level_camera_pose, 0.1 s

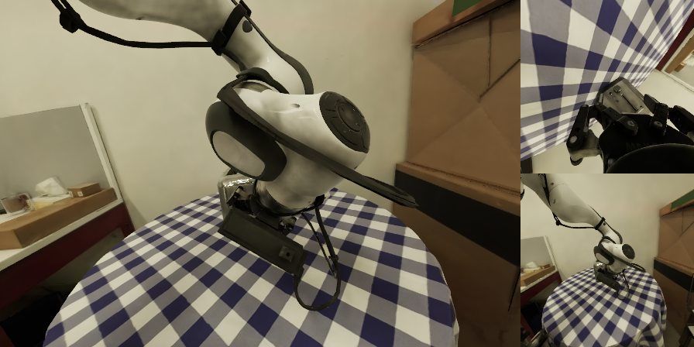R -54 230 406, -41 65 64, -79 -61 11, 88. Camera 336, -4 27 96, 99 14 0
R486558352459565564421439511088

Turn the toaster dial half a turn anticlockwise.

R487557353459564565420440509088
